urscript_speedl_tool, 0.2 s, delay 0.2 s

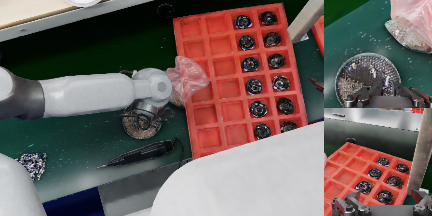R 416 890 317, -49 61 63, 79 0 61, 89. L -24 1064 220, 0 100 0, 97 0 -23, 18. Camera 1084, 0 97 23, 100 0 0

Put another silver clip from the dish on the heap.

speedl(in_tool([0.000, 0.000, 0.000, 0.00, 0.00, 0.00]), a=5) # right
rq_move(0) # right
speedl(in_tool([0.001, -0.003, 0.003, 0.00, 0.00, 0.00]), a=5) # left
rq_move(255) # left
